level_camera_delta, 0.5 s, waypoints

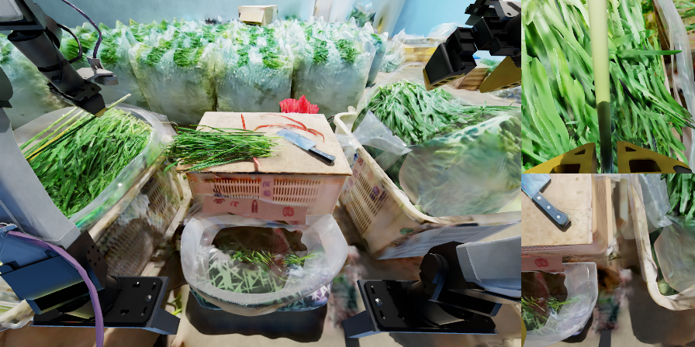R 356 106 343, 0 88 47, 100 2 -2, 93. L -464 232 491, -4 96 27, 91 14 -38, 7. Camera 801, 0 69 72, 100 -1 0

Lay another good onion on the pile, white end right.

R500500500 L689510533491571512497
